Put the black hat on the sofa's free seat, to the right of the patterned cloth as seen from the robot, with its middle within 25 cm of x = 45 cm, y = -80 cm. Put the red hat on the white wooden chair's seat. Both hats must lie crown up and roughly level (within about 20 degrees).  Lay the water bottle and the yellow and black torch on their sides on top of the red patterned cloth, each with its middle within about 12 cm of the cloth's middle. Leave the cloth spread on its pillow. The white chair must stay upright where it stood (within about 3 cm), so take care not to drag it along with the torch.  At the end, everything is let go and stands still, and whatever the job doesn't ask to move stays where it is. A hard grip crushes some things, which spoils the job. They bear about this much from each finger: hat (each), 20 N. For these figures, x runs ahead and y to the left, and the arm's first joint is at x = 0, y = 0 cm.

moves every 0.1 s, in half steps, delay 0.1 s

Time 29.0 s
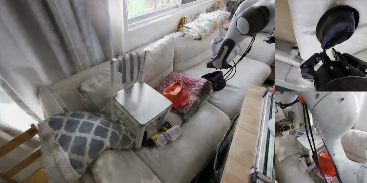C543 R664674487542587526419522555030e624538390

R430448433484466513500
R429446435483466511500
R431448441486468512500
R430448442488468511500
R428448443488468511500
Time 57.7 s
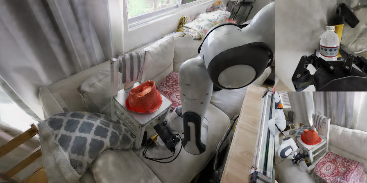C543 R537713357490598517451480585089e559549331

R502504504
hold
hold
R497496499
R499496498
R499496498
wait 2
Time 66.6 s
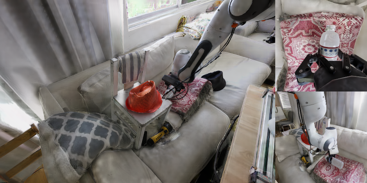C543 R557689440491599507425489565066e606534385

R501500497499500498523
R501500497499500498523
R500498500502500499515
R499494503502500499506
R499492507
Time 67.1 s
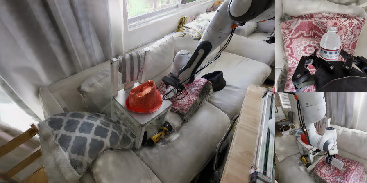C543 R557690439492599506425490565089e606534385

R501492506
R503492505
R504494503
R505494502
R503494501
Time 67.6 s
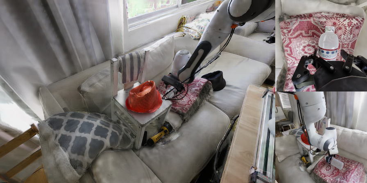C543 R557690439492599507425489565089e606534385

R502494499
R500494500
R501494497
R501496497
R502498495
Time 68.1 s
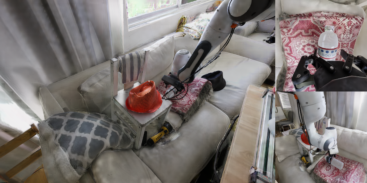C543 R557689440492599507425489565089e606534385

R504500494
R504500494
R502498495
hold
hold
R500476500
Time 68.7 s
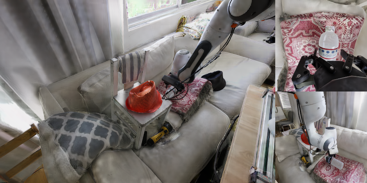C543 R557689439492599507425490565089e606533384

R500456500
R502420495
R504392487
R518410457
R530440426
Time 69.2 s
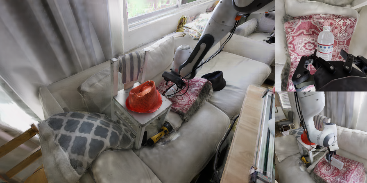C543 R557677440492599508425489565089e606524383

R535472415
R538494407498500501500
R538504407
R533504416501500502500
R531502416
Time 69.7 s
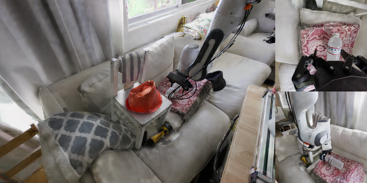C543 R565675423492599507426489566089e604514379

R530500417504500503500
R526498424
R523500418
R520504416
R515504420
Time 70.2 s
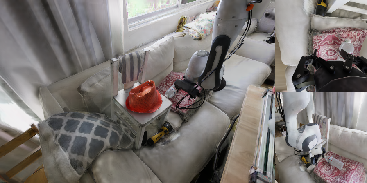C543 R571677407491599508427488567089e597512374

R507510418501500502466
R500514417502500504466
R494518422504500503469
R481528420504502503480
R472540420505502504490
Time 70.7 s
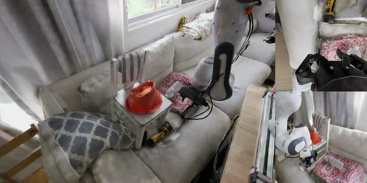C543 R573677391491599510428486568054e587513367

R466544425505502504500
R455552431505502506500
R447556435505502506500
R441556442504502507500
R431558441503504505500
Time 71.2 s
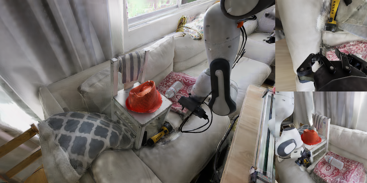C543 R569681379489599513431483570054e576518358

R422562441501504506500
R420562444501504506500
R413566448503504505500
R410570452504504507500
R412570455504504507500e462574452
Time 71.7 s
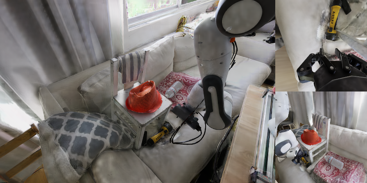C543 R558686369488598517434480572054e567525347

R411572462505506509500
R416570471503506510500
R424566478503506510500
R433562483503506510500
R445556485502504508500
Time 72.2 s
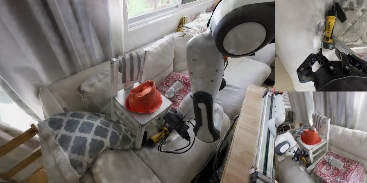C543 R545693364485596522438473574054e561532337

R452552484501502506500
R458550483498502505500
R460546484498502505500
R465544484e494546483
R467544483498502505500e493546481
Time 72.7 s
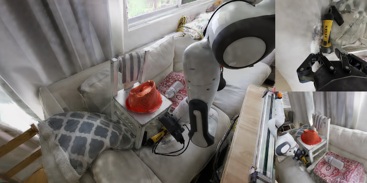C543 R540696364483595525441470575054e559536333

R467544483
R469544484
R476542488
R482538491
R486536491
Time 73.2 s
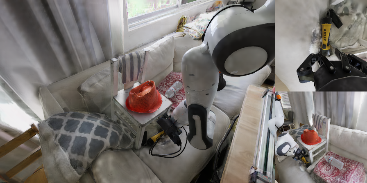C543 R536697363481595526442468575054e558539330

R488534490
R487534488
R487534488
R487530488
R490522489
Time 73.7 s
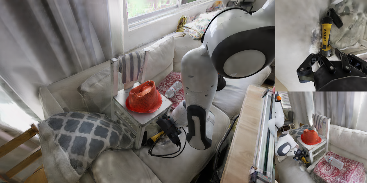C543 R536700363482595525442469575054e558541330

R493514490
R496506493
R498498496
R499494498
R500494500
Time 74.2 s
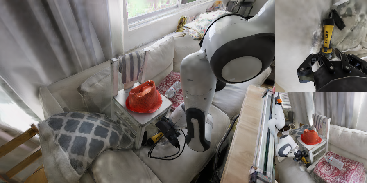C543 R535702362481595524441469575054e558543330

R503494501
R503494501
R503494501
R503494501
R502494499
R499494498
R501494497
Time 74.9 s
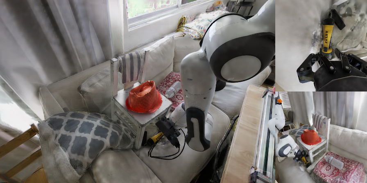C543 R535702362481595524442469575054e558543330

R501494497
R504496498
R504496500
R504498500
hold
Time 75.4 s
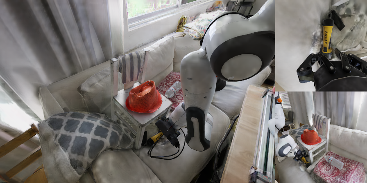C543 R535702362481595524442469575054e558543330

hold
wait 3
R493518508503500501500
R488536515
R481560525506498504500
R474578533507498505500
